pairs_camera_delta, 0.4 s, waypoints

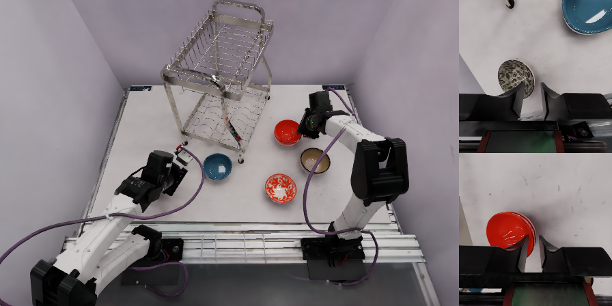R 301 -84 951, 5 -7 100, 93 37 -2, 22. L -215 98 830, 8 -13 99, 83 56 0, 37. Camera 856, -3 -51 -86

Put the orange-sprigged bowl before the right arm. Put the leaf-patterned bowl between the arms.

R: position x=-4 y=-21 z=-37 rotation rx=+1.7 ry=+1.3 rz=-0.7 grip=-1 | L: position x=+0 y=+0 z=+0 rotation rx=+0.1 ry=+0.0 rz=+0.0 grip=-1
